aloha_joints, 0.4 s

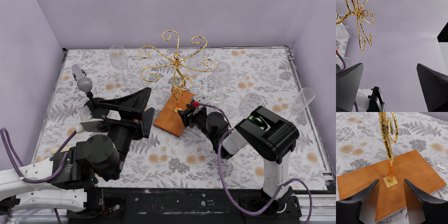R joints 40 112 33 75 3 1, 363 -17 78, 80 59 -8, 60 -80 1, 40. L joints -83 46 57 -11 -70 -91, 172 92 417, 97 -22 1, -1 2 100, 90. Camera -169 26 934, 52 2 -86, 0 -100 -3
[-1.446, 0.811, 1.001, -0.188, -1.219, -1.584, 1.00, 0.691, 1.960, 0.568, 1.308, 0.057, 0.010, 0.45]

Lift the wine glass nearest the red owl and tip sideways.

[-1.446, 0.811, 1.001, -0.188, -1.219, -1.584, 1.00, 0.710, 1.710, 0.343, 1.214, 0.156, 0.050, 1.00]
